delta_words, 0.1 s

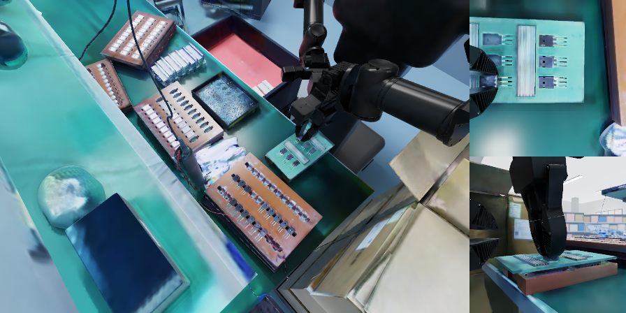R 284 680 513, 0 0 -100, 0 100 0, 9. L 214 704 440, -17 98 -12, -61 0 80, 14. Camera 757, -1 89 46, 100 1 0

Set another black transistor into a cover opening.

R right 0 tipaway 0 open 1 L down 2 close 14
